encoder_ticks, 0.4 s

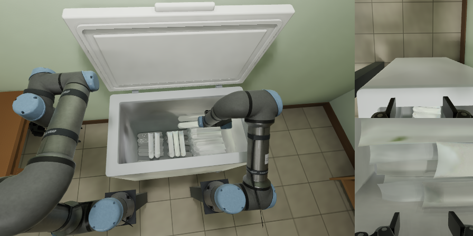R joints -92 -148 -110 2 94 -182, 591 -392 473, 23 7 -97, -1 100 7, 64. L joints 93 -79 95 74 90 92, 351 409 910, 0 0 -100, 100 0 0, 64. Camera 78 1 1688, 38 -9 -92, -11 -99 5
1003,362,791,2069,3120,-22,64,3102,1148,3134,2888,3074,3098,64

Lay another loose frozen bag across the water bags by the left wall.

1042,479,734,1908,3006,83,64,3102,1148,3134,2888,3074,3098,64
